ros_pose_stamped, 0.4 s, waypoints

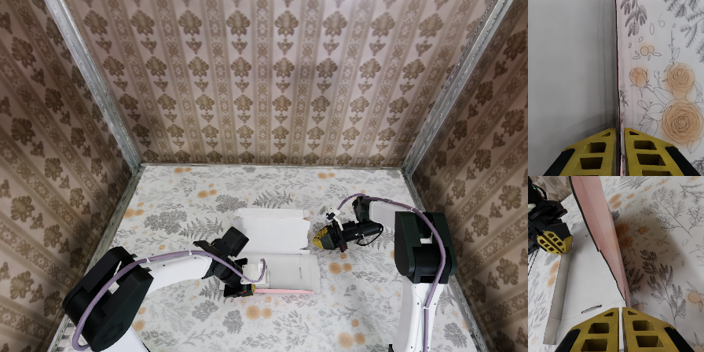R 361 -148 67, -9 90 -42, 87 -14 -48, 0. L 222 53 27, -4 -49 -87, -100 1 4, 1. Camera -81 7 856, 67 2 -74, 3 -100 0
right_pose: {position: {x: 0.3614, y: -0.1484, z: 0.0666}, orientation: {x: -0.716, y: -0.446, z: -0.235, w: 0.483}}
right_gripper: {position: 0.0000}
left_pose: {position: {x: 0.2218, y: 0.0533, z: 0.0272}, orientation: {x: 0.684, y: -0.683, z: 0.164, w: 0.195}}
left_gripper: {position: 0.0013}

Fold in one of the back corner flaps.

right_pose: {position: {x: 0.3724, y: -0.1644, z: 0.0601}, orientation: {x: -0.815, y: -0.307, z: -0.160, w: 0.465}}
left_gripper: {position: 0.0000}
